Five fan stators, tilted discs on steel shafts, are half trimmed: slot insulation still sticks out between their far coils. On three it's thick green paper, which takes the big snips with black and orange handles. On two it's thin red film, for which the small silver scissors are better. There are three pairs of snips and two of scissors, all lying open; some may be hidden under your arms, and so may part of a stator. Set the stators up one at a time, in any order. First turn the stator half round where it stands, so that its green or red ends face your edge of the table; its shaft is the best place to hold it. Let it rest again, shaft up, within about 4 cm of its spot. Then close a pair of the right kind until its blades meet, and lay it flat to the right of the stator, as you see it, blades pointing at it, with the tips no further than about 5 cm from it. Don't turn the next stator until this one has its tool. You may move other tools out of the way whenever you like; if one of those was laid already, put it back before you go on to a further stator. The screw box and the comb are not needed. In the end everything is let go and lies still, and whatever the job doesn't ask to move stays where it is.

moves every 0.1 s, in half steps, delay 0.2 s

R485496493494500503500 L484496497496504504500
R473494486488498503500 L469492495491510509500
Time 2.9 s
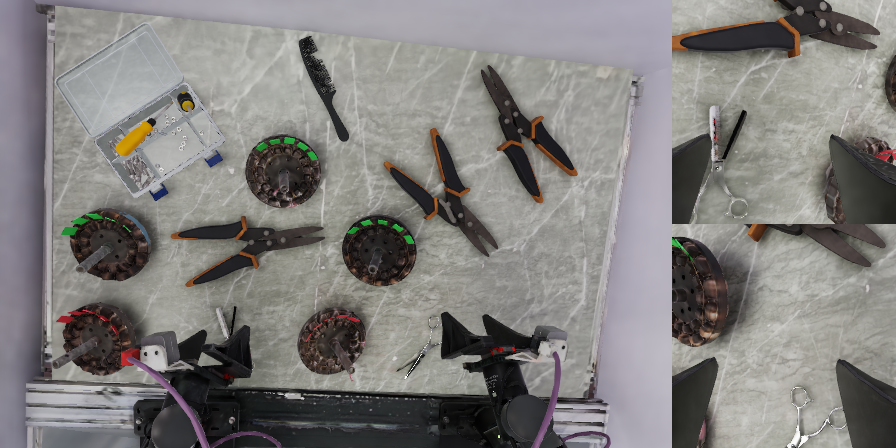C598 R574671190492561579594532485088 L466675186512569571588460524089

R435484469470498507500 L427482488482526520500
R402464460459498512500 L396466483474542526500
R377448450447500515484 L374448479469560531491
R374454439437504515483 L373448467463580531491
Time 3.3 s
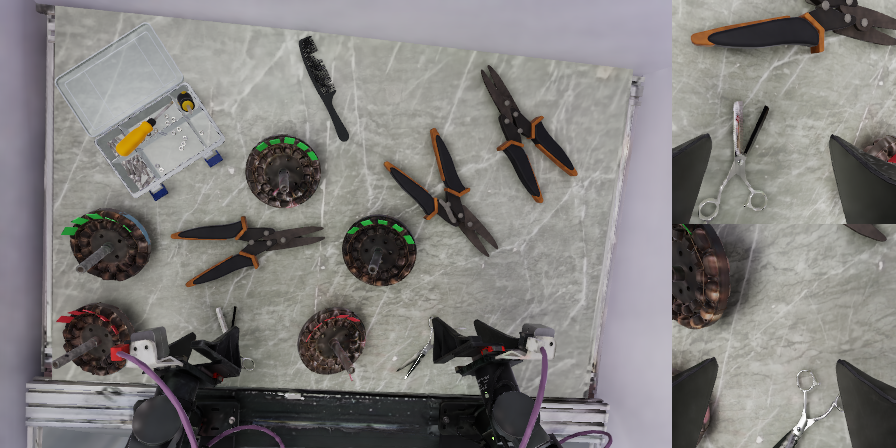C598 R565671186486570570594532486088 L454676185507576564590467529089

R381466426431506514472 L378454456458598528479
R380470418427504514483 L377456452458604524484
R392474417431504512483 L373452453461606517477
R401474420435502512493 L367450453463602513486
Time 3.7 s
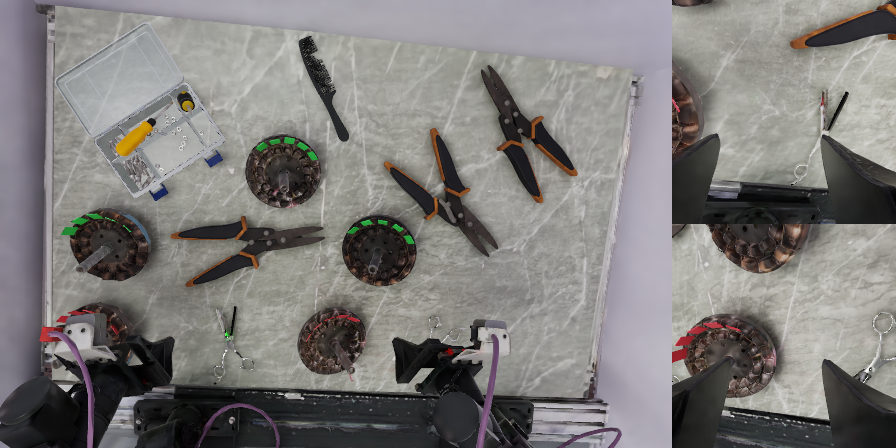C598 R543664179479586546592533478057 L431670182510590542598484510066

R418480429445502509500 L384456456469596509490
R428484438451502508500 L402462454472588504500
R444498453462502505500 L424472454474574500500
R457508464472500504500 L434478458476562498500
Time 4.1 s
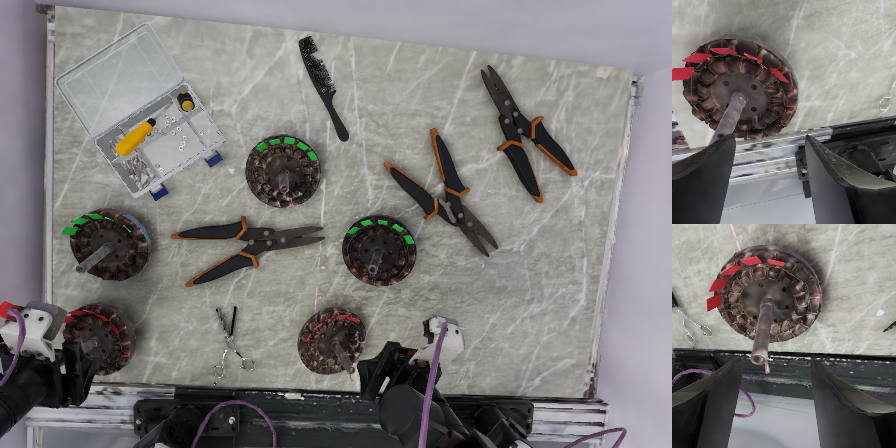C598 R528662171475594521590531469051 L409665179517596521596488475053

R472512476482500504500 L455492464480548498500
R481508486490500503500 L471502470484538497500
R487502491 L490506477490526497500
R490500495 L499506484494516497500
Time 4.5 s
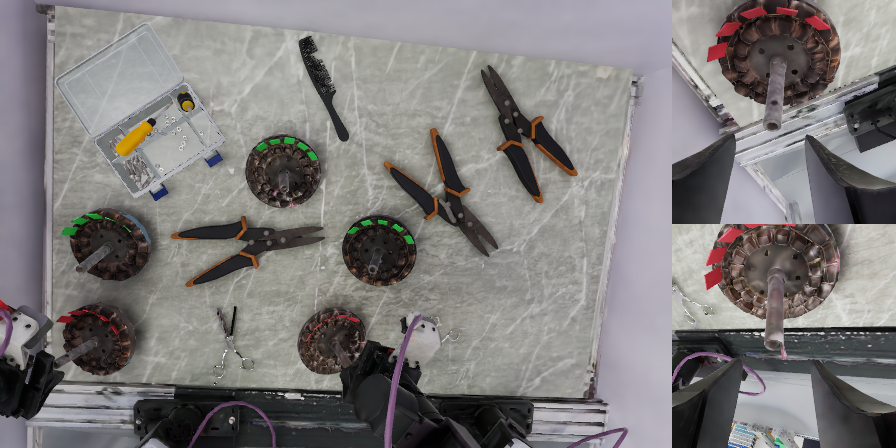C598 R524665168474596511589528465051 L399665175521598507588485454053

R492500495 L503502486496510496500
R494500495 L505500486496506496500
R494500495 L505500488496504496500
R494502495 L505500488496504496500
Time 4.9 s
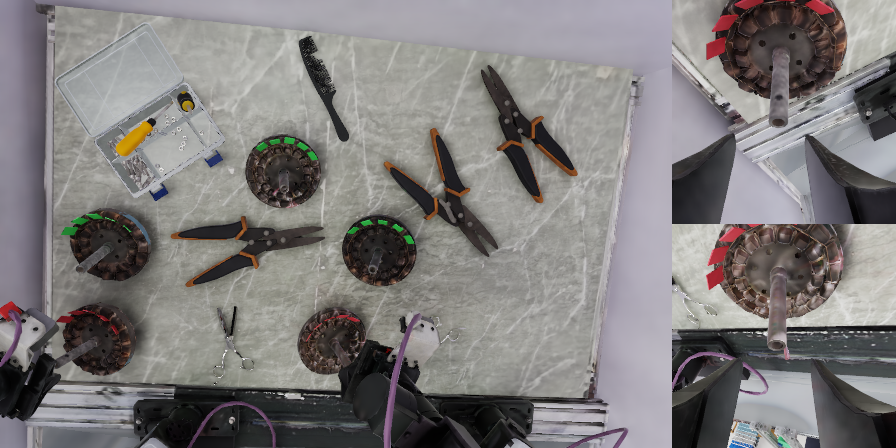C598 R523665168474596511589529465051 L398666175521598505585485449053

R494500495 L505500488496504496500
R496500496 L505500488496504496500
R498498500 L507500487496502496500
R498496500 L507500489495502494500
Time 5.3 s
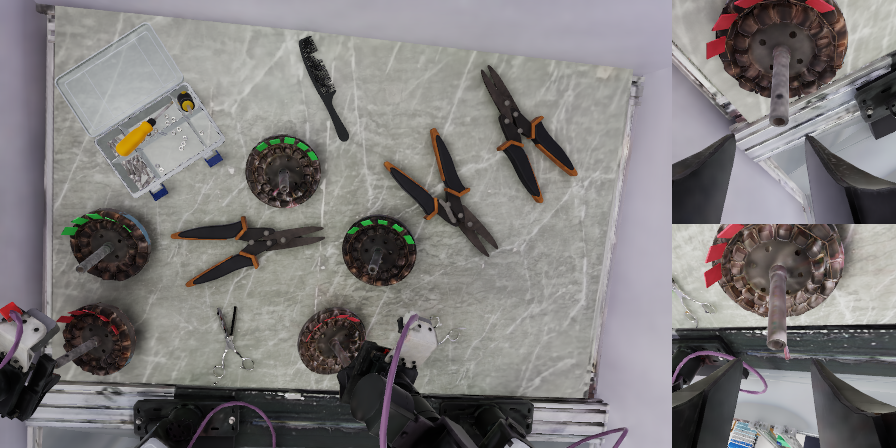C598 R523665167474596510589528465051 L398666174521598505584485448053

R498496502 L507498491
R498496502 L505498494
R498496502 L504498498
R498496502
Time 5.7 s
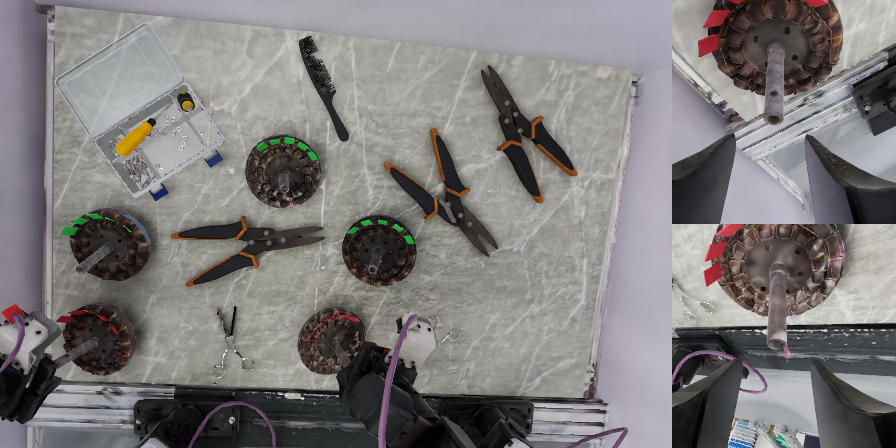C598 R523665167474596510589528465051 L399666173523597503584482448053

hold
hold
L498498504
L498498504
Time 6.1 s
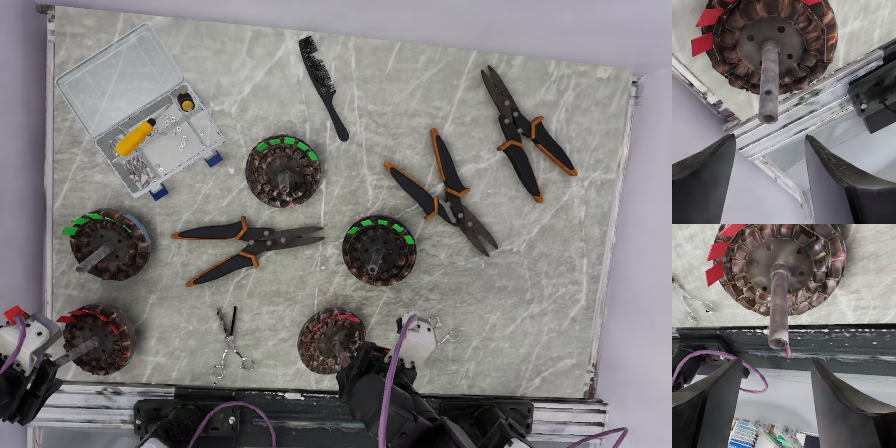C598 R522665167473596510589529465051 L399666173523597502583481448053

L498498504
L498498504
L498498504
L498498504
L498498504
L498498502
L498498502
L498498502
hold
R497512494506500497500
R493524491512502497500
R487546491514502495495
R486566499516504495495
R489570513514506497494
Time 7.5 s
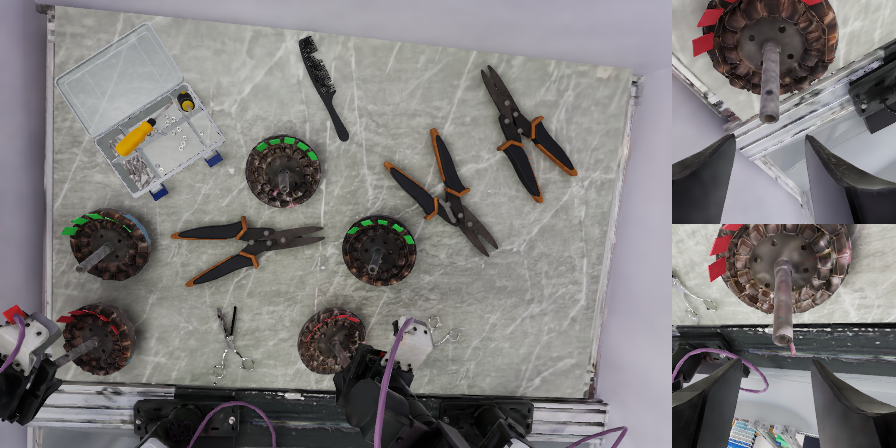C598 R521667165474596511590529467049 L399666173523597502583481448053

R486570523512506499500
R488558525508504499500
R492546521508504499500
R497528516508502499491
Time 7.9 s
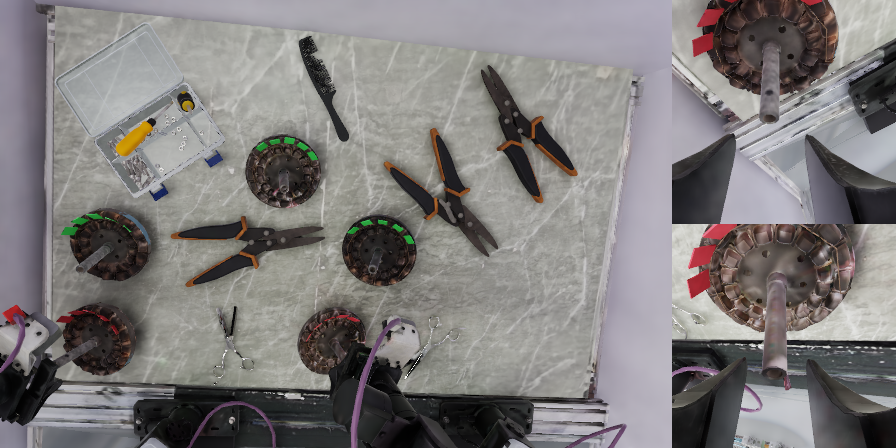C598 R518676165475596514590528467044 L399666173523597502583481448053

R503520512506502499491
R507516509506502497494
R509516507
R510518505504502496500
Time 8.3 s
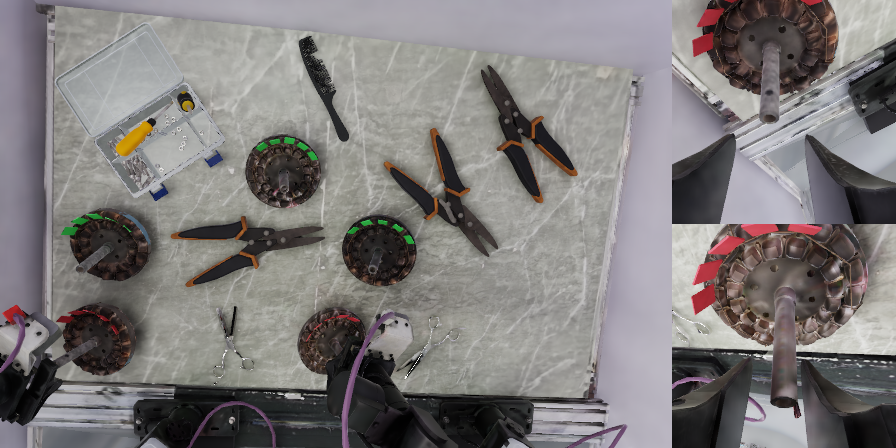C598 R517677167474595515590530467036 L399666173523597502583481448052

R512518505504504496500
R510516505504502496493
R506508505502502498493
R502502504502502500495
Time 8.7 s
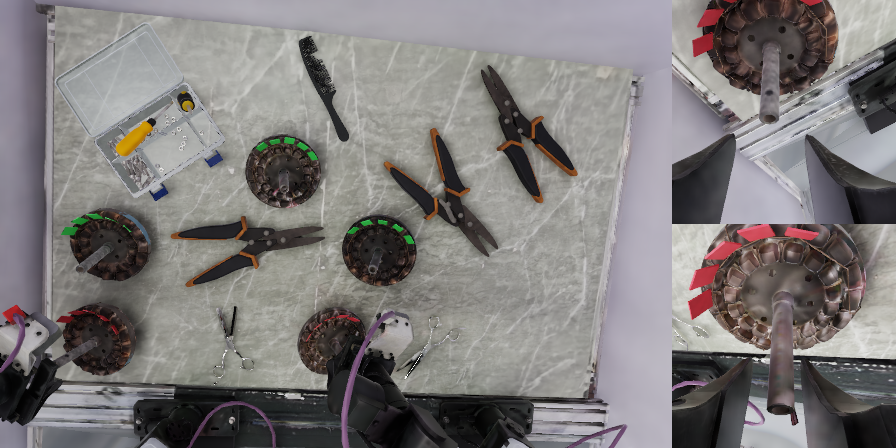C598 R518679167475596516590529467034 L399666173523597502583481448052

hold
hold
hold
R500498500500500500470
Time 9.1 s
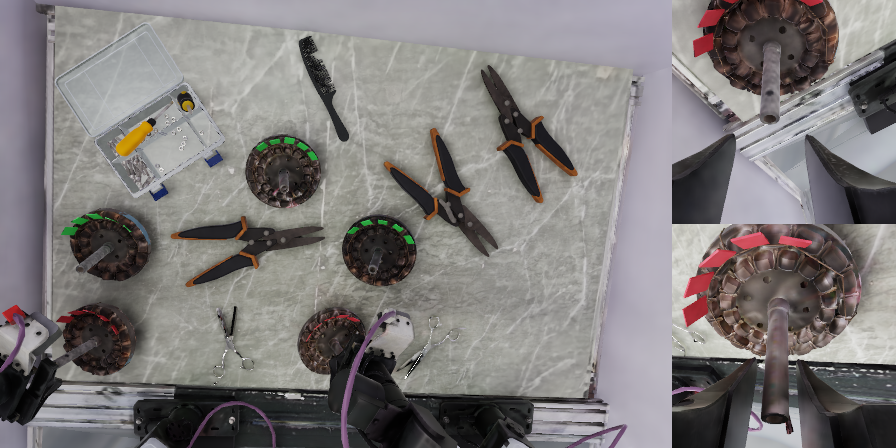C598 R518679167476595517590529467029 L399666173523597502583481448052

R500498500500500500470
R500498500500500500482
R500498500500500500485
R500498500500500500485
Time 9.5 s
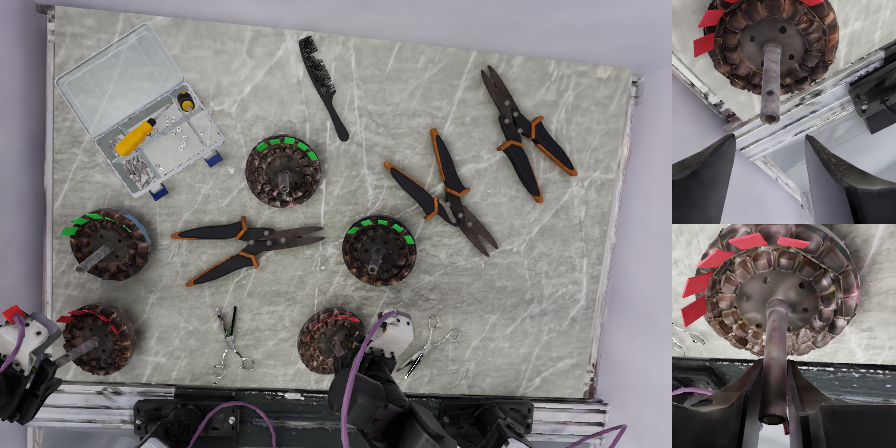C598 R518679167476595517590529467015 L399666173523597502583481448052

R500498500500500500485
R491486507491500493490
R481476512485500483490
R471464519475496472490
R466456519471492470490
R475452512478478478490
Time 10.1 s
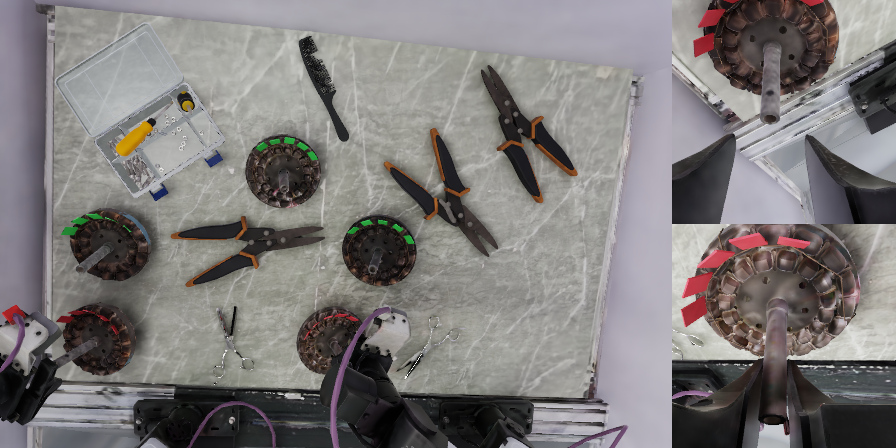C598 R516679169484598512592519466015 L399666173523597502583481448052

R492450501483464485490
R511448487491426489490
R516448481495394490490
R513458483497364492490
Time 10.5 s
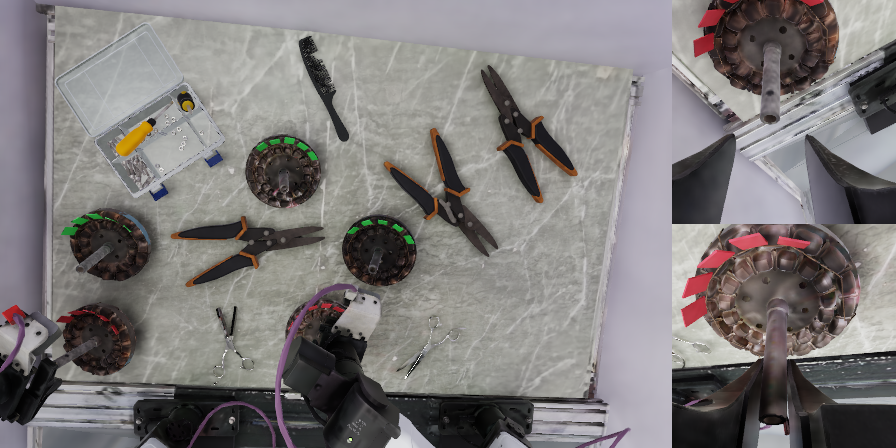C598 R511675173495600505598505482015 L399666173523597502583481448052

R511468483499346494490
R508474481500334496490
R506476477500328496490
R504474482500326496490
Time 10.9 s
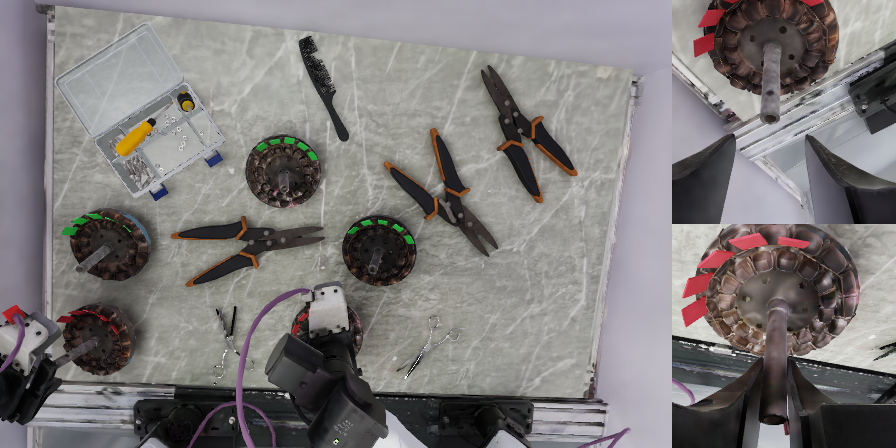C598 R513674174498600503593501537015 L399666173523597502583481448052

R501474488500326498490
R501478492500326498490
R501484492500326498490
R501490492500328498490
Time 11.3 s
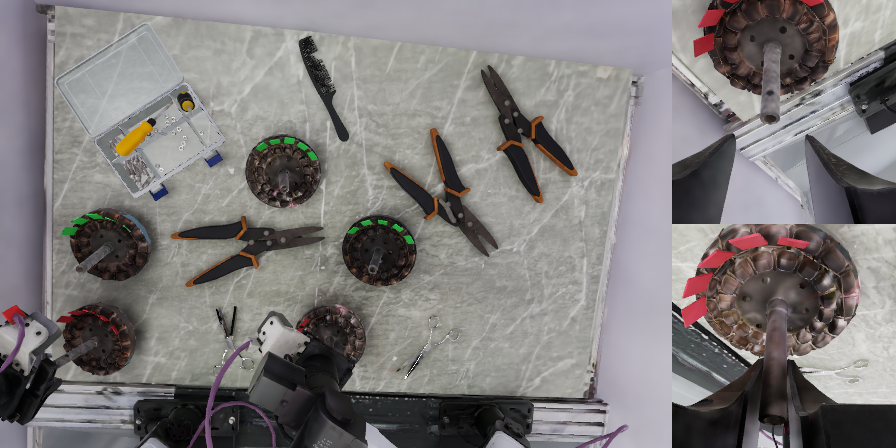C598 R513674173500600502539498592015 L399666173523597502583481448052

R503494490500330498490
R499482492500346504490
R492468495501360510490
R488474495501388510490
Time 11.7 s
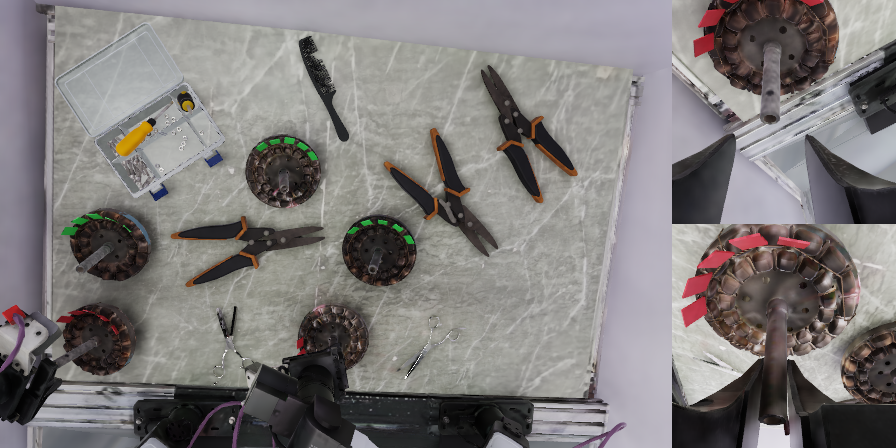C598 R515679172505600501457502590015 L399666173523597502583481448052

R488480495501410510490
R487490493501438510490
R487498491499456510490
R493498489497472506490
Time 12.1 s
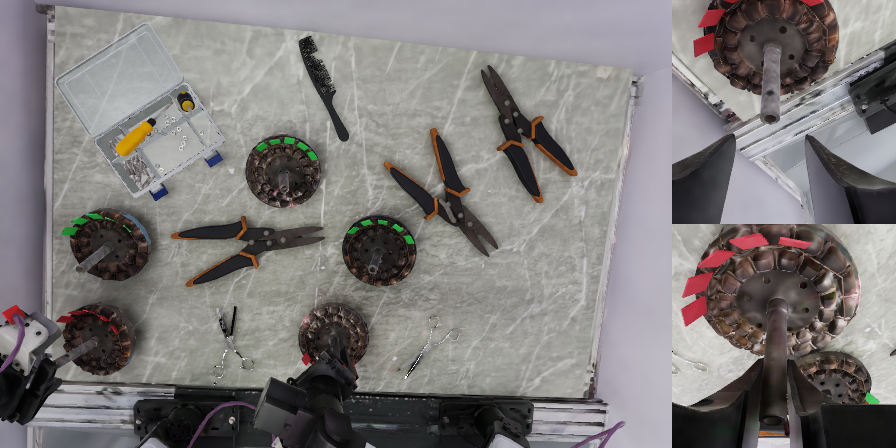C598 R515679172504600502427501568015 L399666173523597502583481448052

R495498486496482502490
R495498486496488502490
R495498486496490502490
R497498486496490502532
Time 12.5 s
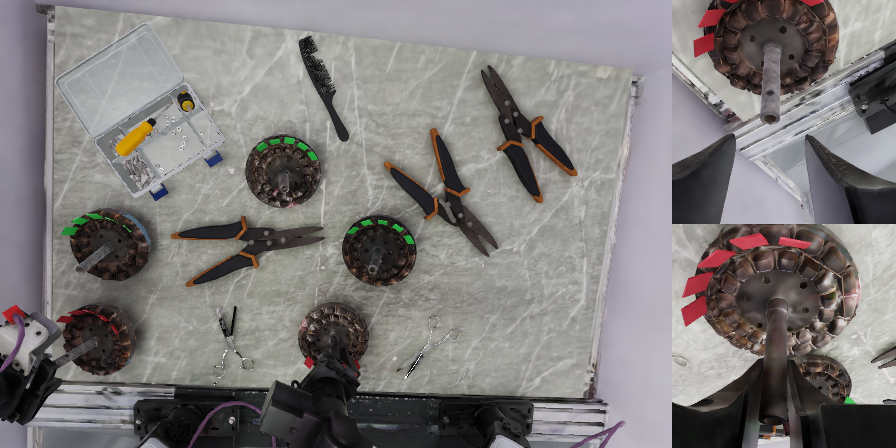C598 R515679172503600503422501562015 L399666173523597502583481448052

R497498486496490502532
R497498486496492502529
R497494486496494502500
R497492490496496502500
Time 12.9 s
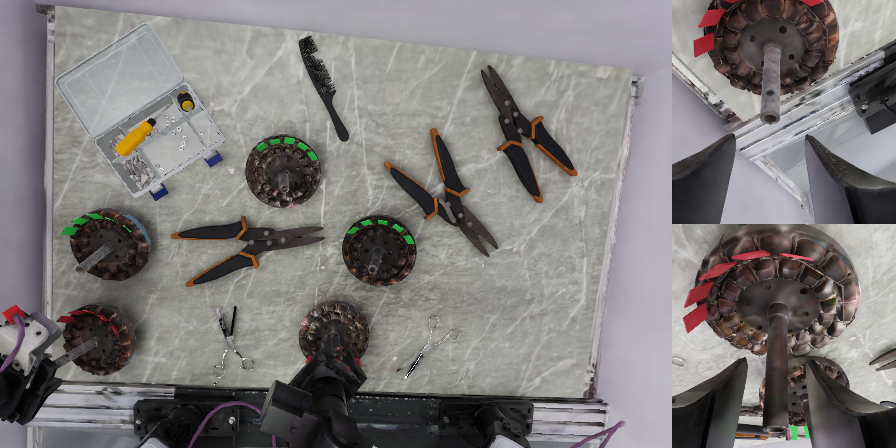C598 R515680172503600503420501560046 L399666173523597502583481448052

R497492492
R499492494
R498492496
R500492498
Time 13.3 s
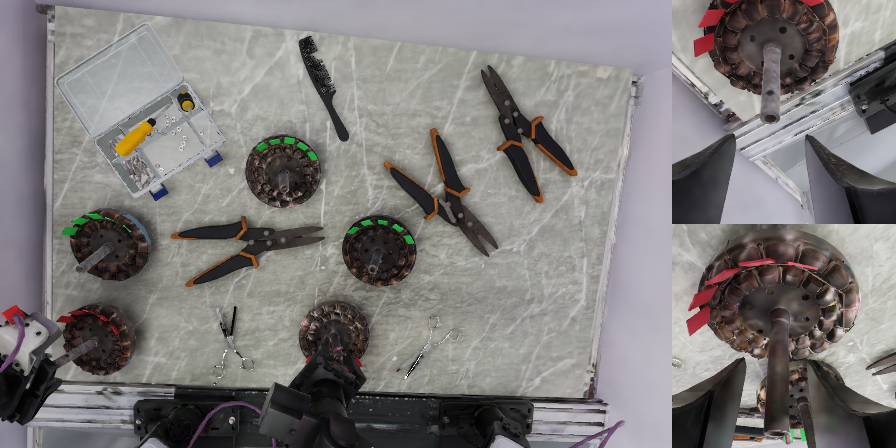C598 R514680171503600502419501559046 L399666173523597502583482448052

R500496500
hold
hold
hold
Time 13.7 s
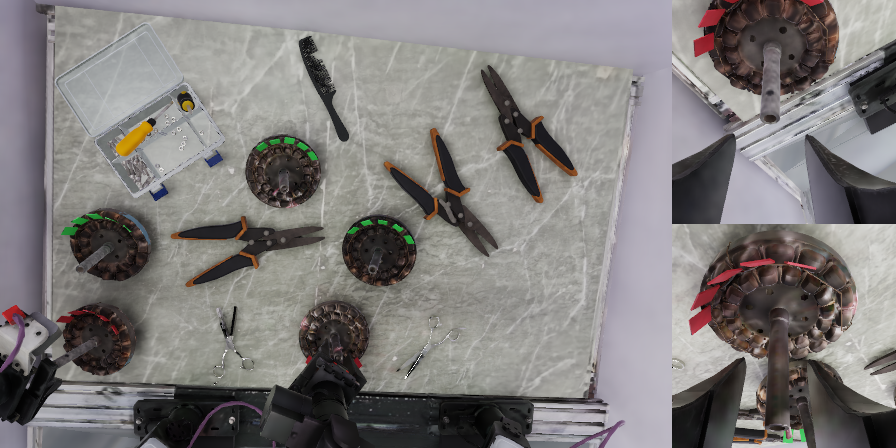C598 R514679171501600501419500559046 L399666173523597502583482448052

R502482500
R500464500
R500438502
R500422502
R516426503498502500500
R535438505496504500500
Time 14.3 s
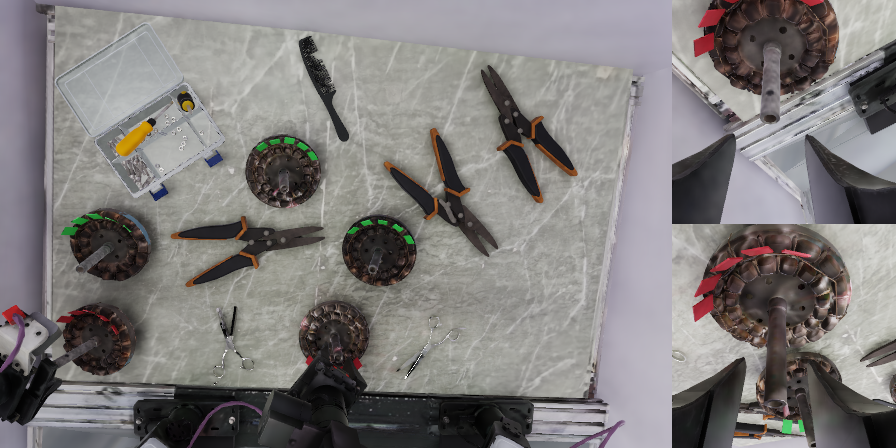C598 R512670171500600502419499559046 L399666173523597502583482448052

R559462505492506501500
R571476508490508505500
R599510504487510509500
R620544492481510512500
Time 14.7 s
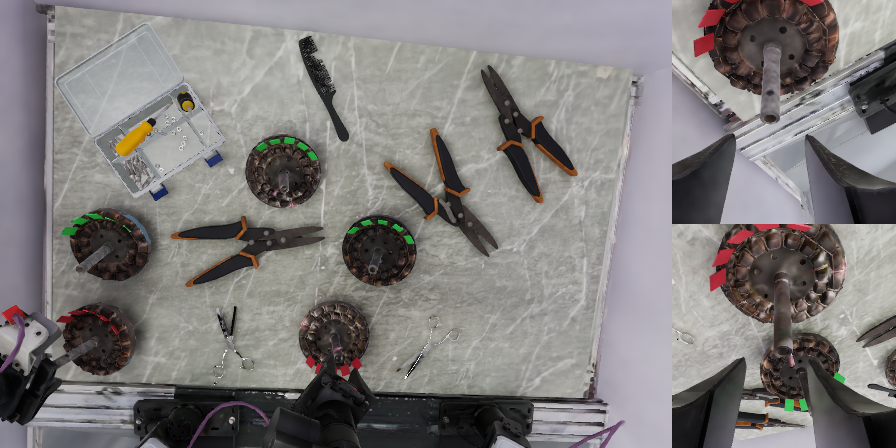C598 R518663171497600500420498560046 L399666173523597502583482448052

R629572481477508516500
R623582479478508522500
R611584482480508526500
R601584483480506526500
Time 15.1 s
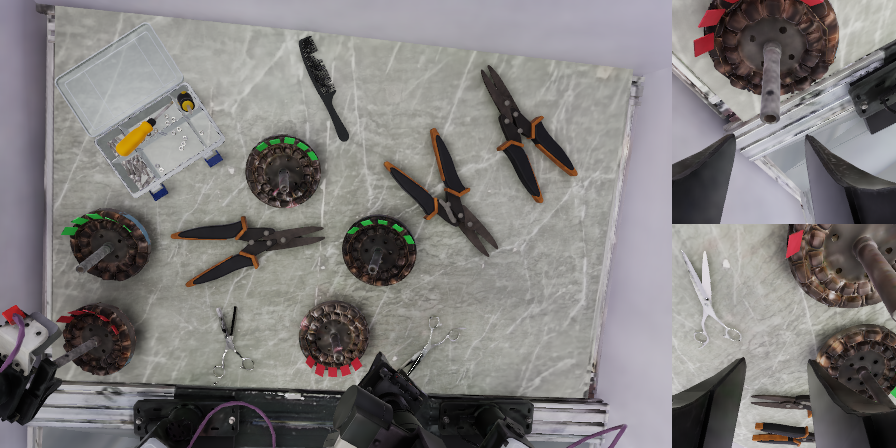C598 R545672167493599487426503567046 L399666173523597502583482448052

R583578487482502526500
R569574488484500521500
R545568492487496517500
R530566495491494515500
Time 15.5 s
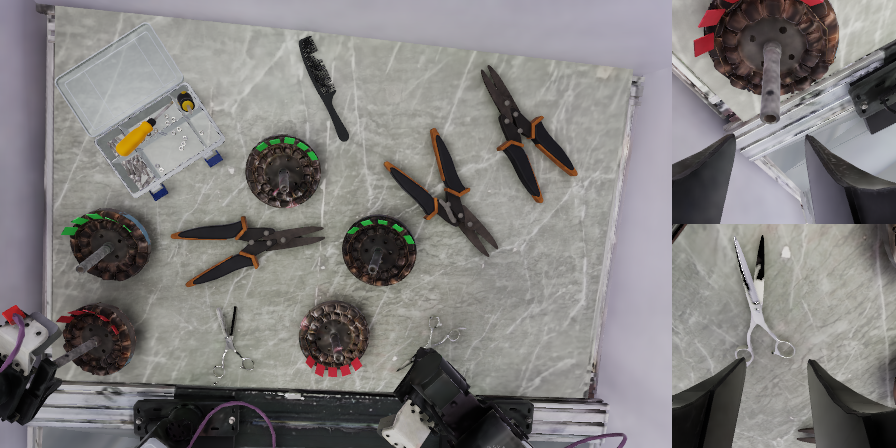C598 R560682164484597480430503571046 L399666173523597502583482448052

R510554499495494510500
R500544502497496508500
R494528503499498506500
R496522500
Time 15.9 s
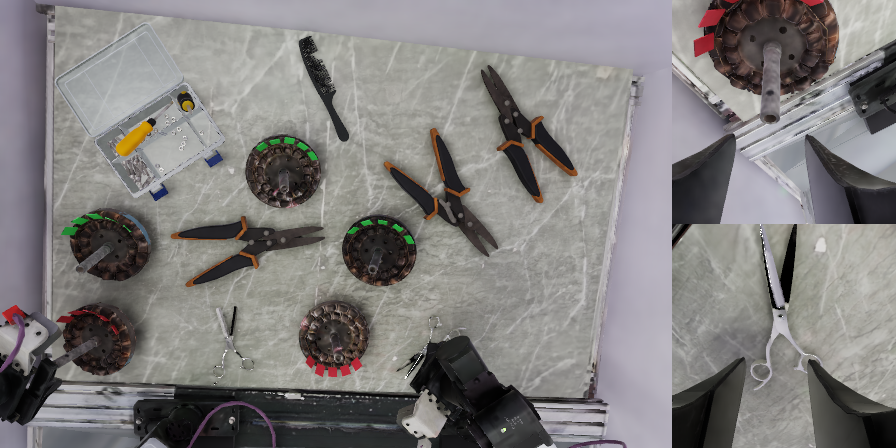C598 R564689163479595478428501569046 L399666173523597502583482448052

R500520498
R502518496494502501500
R503518494494502501500
R505516494494502499500
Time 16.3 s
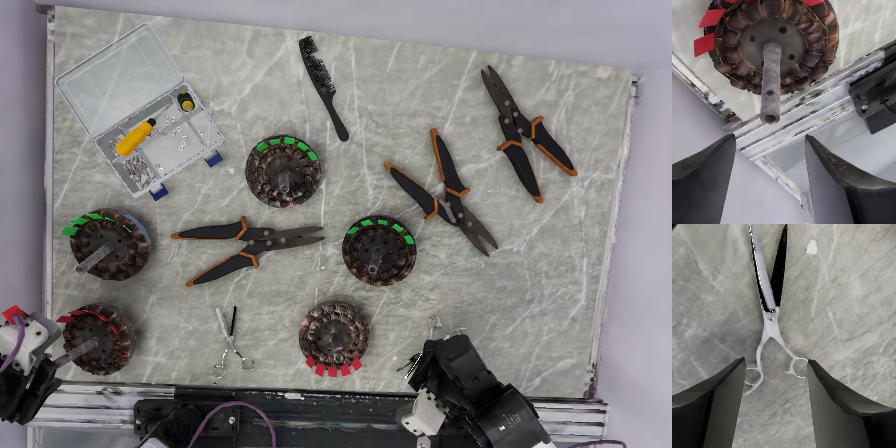C598 R563690164478595478428499569046 L399666173523597502583482448052

R504510496
R502504498
hold
hold
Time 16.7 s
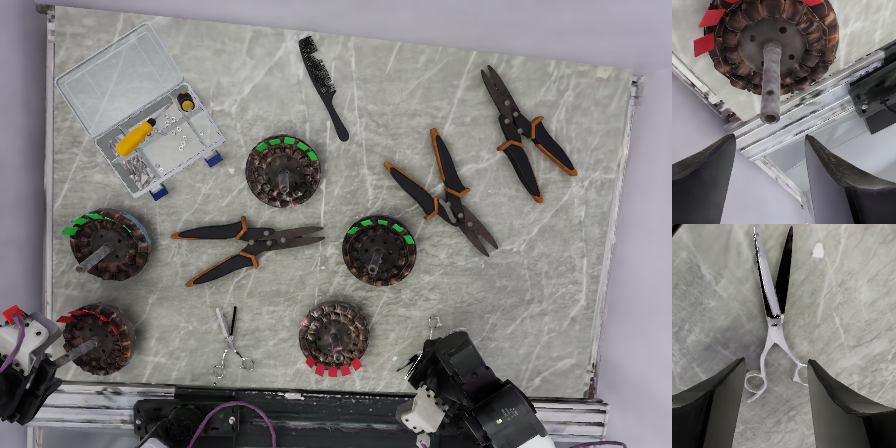C598 R564692163478595476428501569046 L399666173523597502583482448052

hold
R500516498
R500532496498498500500
R498542496
R496542500
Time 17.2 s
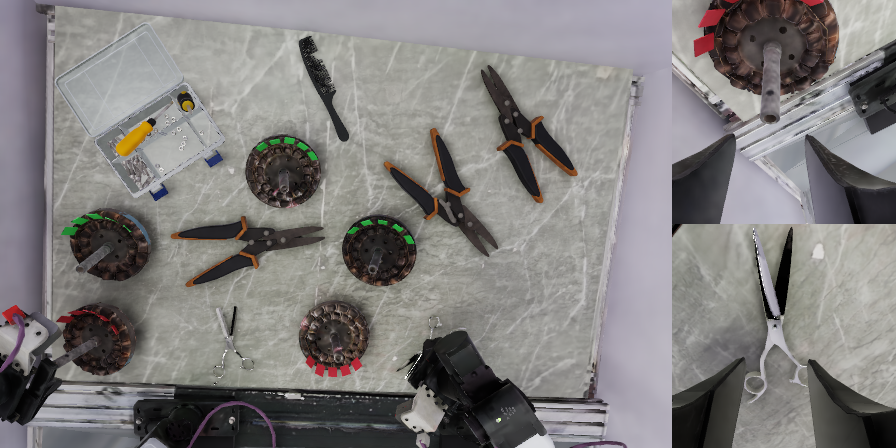C598 R564694162479595475428502569046 L399666173523597502583482448052

R492530505
R493524507504498504500
R493516507
R493512507
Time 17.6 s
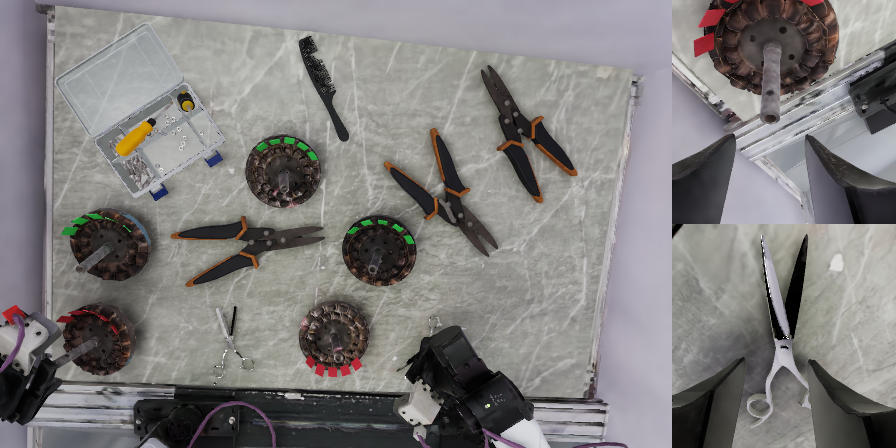C598 R565699162479594475428503569046 L399666173523597502583482448052

R494506505
R494504505
R496504502
R496504502
R496504502
R496506502
R496504502
R496506502
R496502502502498500490
R496500502502498500490
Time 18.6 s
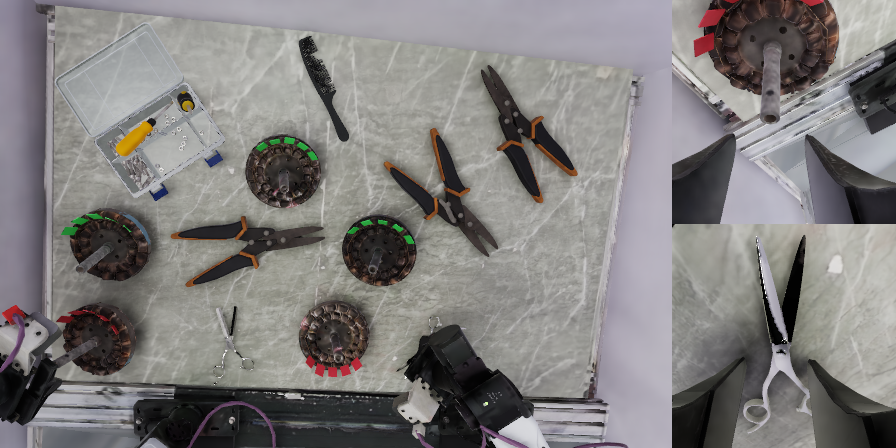C598 R564700162479594475428502569046 L399666173523597502583482448052

R496500502502498500460
R498500500500500500462
R498500500500500500475
R500500500500500498489
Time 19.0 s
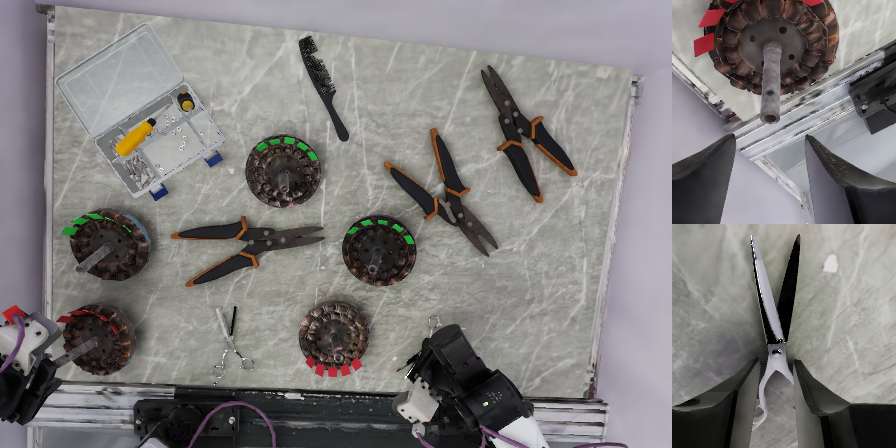C598 R564700162478594476428501569011 L399666173523597502583482448052

R500500500500498498489
R498500500500500500489
R500484500
R500468500
R500468500
R498470502
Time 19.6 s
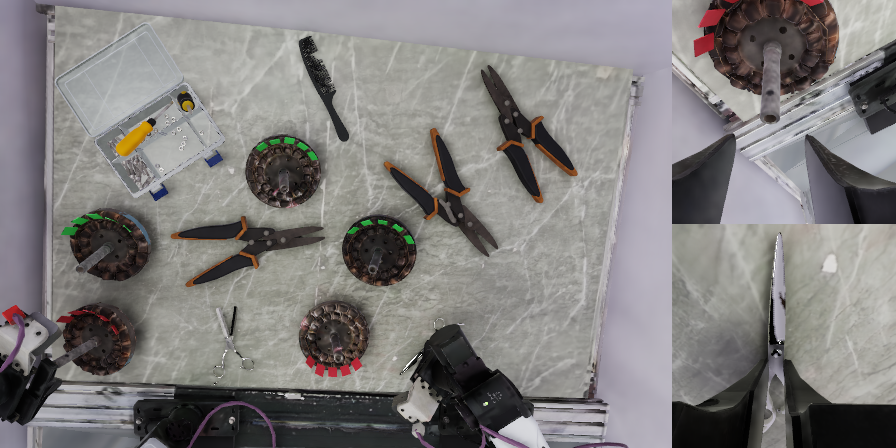C598 R564700162478594475428502569011 L399666173523597502583482448052

R497476506
R497480506
R495482508
R495482508
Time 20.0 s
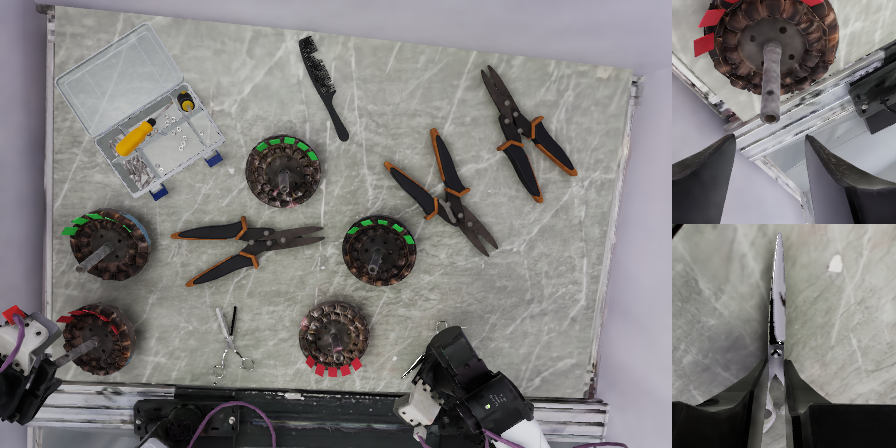C598 R565698161479594474428503569011 L399666173523597502583482448052

R495484508
R496490504
R498496500
hold
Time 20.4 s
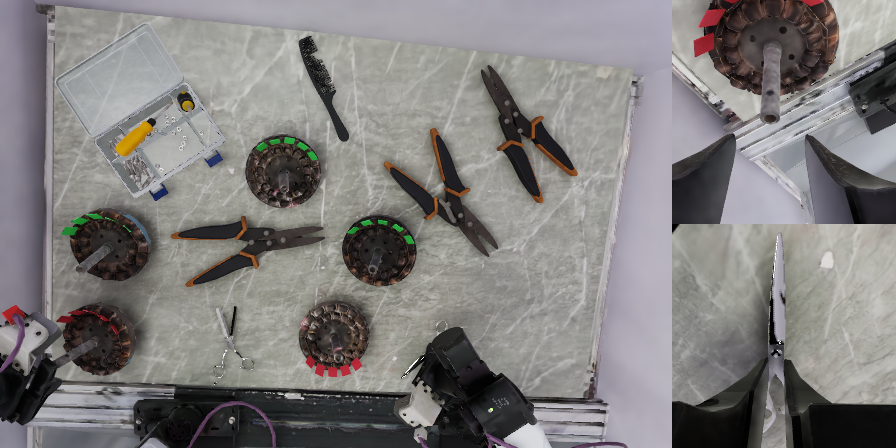C598 R564696162478594476428501569011 L399666173523597502583482448052

hold
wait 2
R500486502
R498474502502504498490
R493466507502522498490
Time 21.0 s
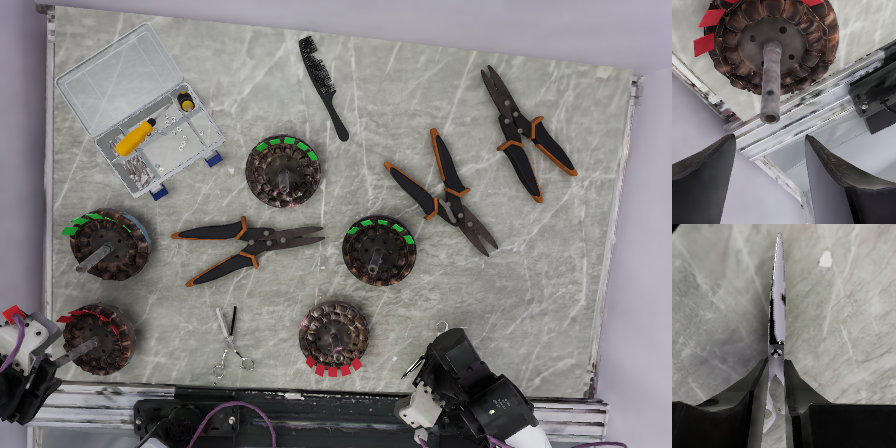C598 R564695162478594476428501569011 L399666173523597502583482448052

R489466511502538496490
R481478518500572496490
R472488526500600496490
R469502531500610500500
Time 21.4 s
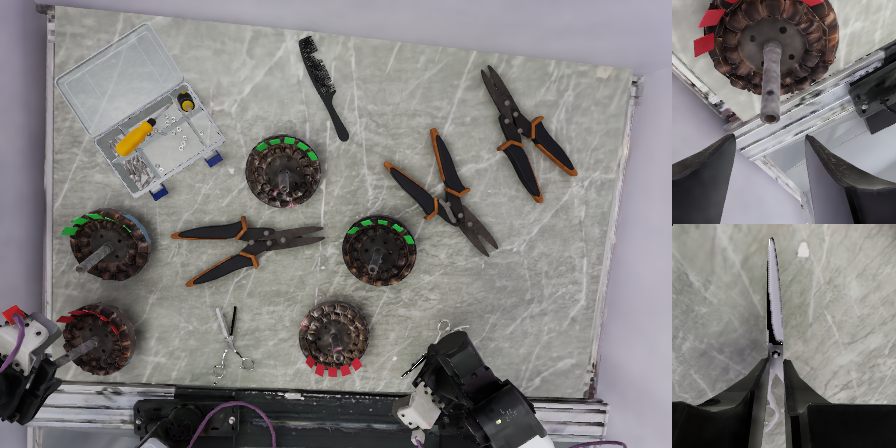C598 R562690164475595480439500579000 L399666173523597502583482448052

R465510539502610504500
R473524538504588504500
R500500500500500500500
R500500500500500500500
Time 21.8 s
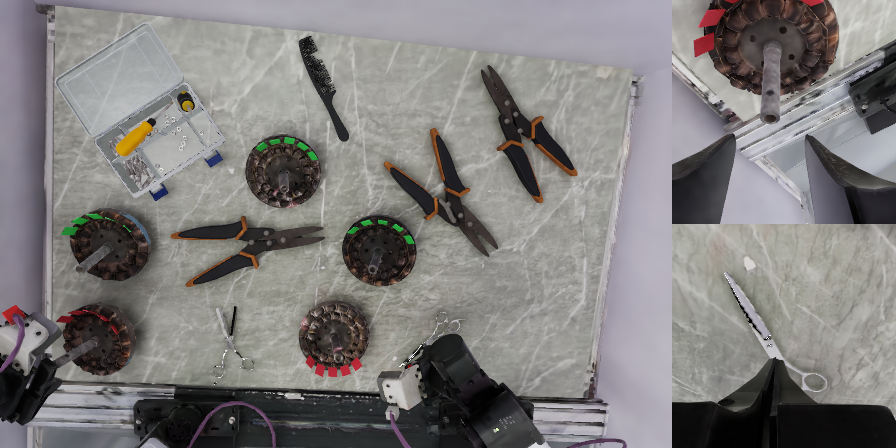C598 R558690168468594492483502598000 L399666173523597502583482448052

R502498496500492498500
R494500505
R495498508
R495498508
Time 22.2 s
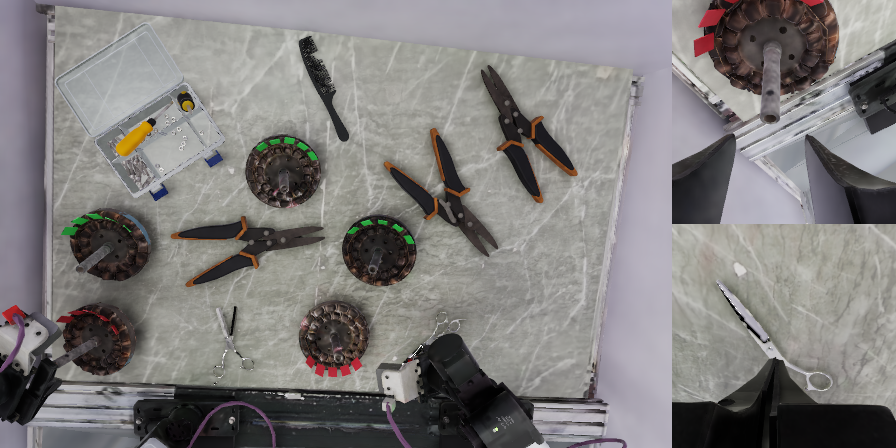C598 R559690167469595491483504598000 L399666173523597502583482448052

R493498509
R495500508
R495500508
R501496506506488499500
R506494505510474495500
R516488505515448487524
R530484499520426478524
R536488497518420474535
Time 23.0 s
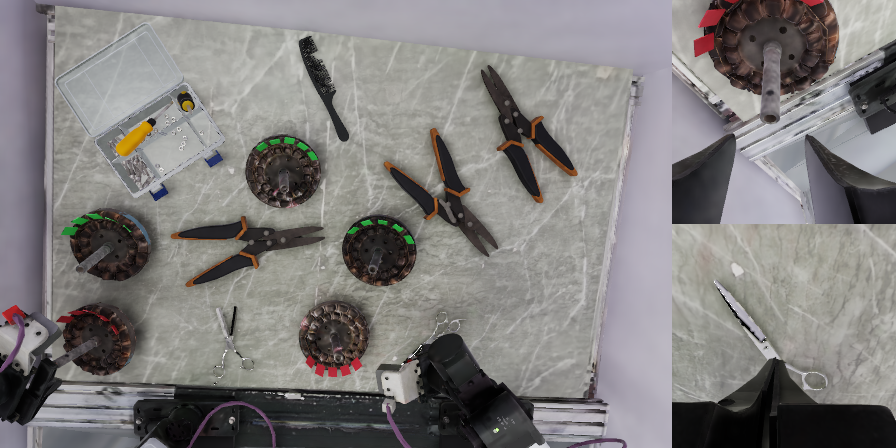C598 R558689168469595491476502597003 L399666173523597502583482448052

R542494496516422473517
R538510497512438477511
R534522497508448479500
R526530498507466483500
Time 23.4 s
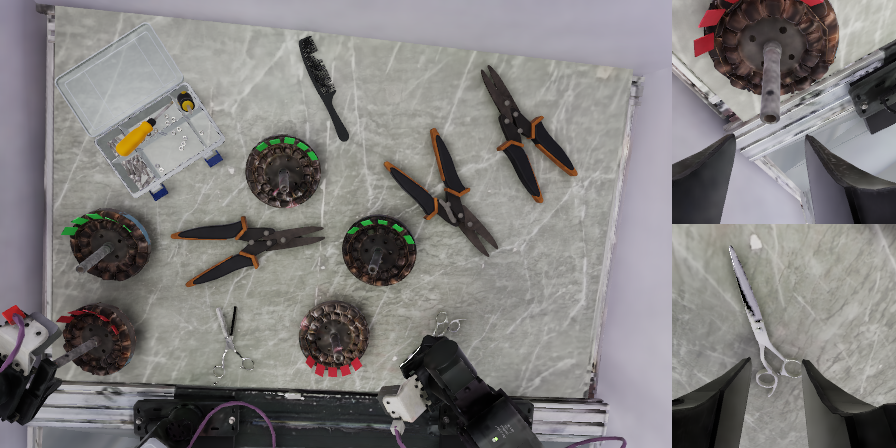C598 R561687168481598491443497582038 L399666173523597502583482448052

R523536492503476486500
R521534488499486488500
R519528490499490488500
R517522492499492490500
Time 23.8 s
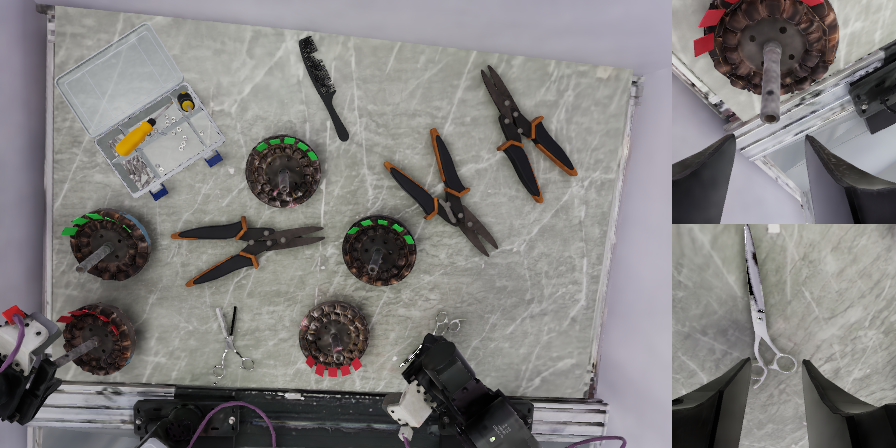C598 R562689168484598491436496577038 L399666173523597502583482448052

R517522490497492490500
R519522490497492490500
R519522488497494488500
R517518490497496490500
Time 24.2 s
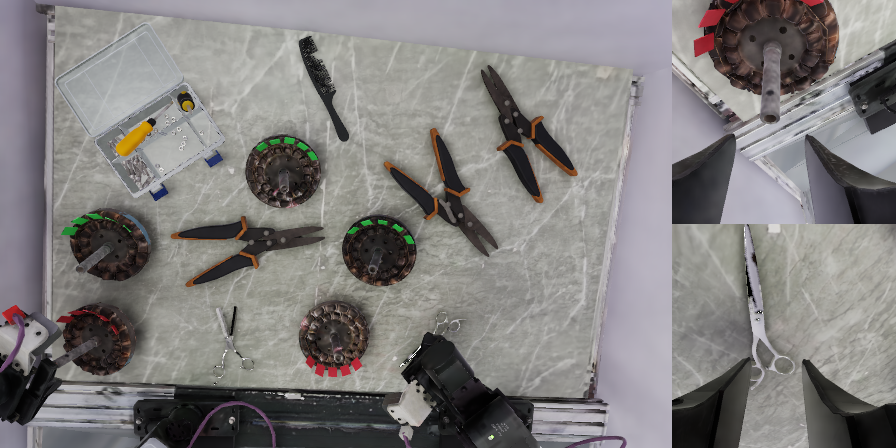C598 R562690168484598491435496576038 L399666173523597502583482448052

R512510495499498494500
R506502497
R502500500
hold
